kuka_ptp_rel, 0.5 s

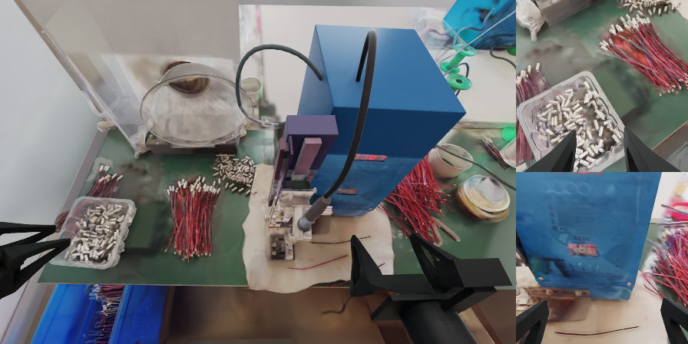R joints 31 -5 -2 125 -4 -27 0, 448 -244 151, 92 1 -38, 2 -100 1, 89. L joints -19 38 0 -119 15 49 29, 461 266 138, 55 -40 -73, -58 -82 1, 38. Camera 394 -43 478, 47 -2 -88, -1 -100 2

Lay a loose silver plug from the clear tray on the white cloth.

R: PTP_REL {A1 -0.13, A2 0.00, A3 0.03, A4 -0.32, A5 0.02, A6 0.21, A7 0.00}
R: GRIP(88.9)
L: PTP_REL {A1 10.54, A2 13.62, A3 -12.34, A4 6.46, A5 -1.12, A6 -7.81, A7 12.87}
L: GRIP(22.8)
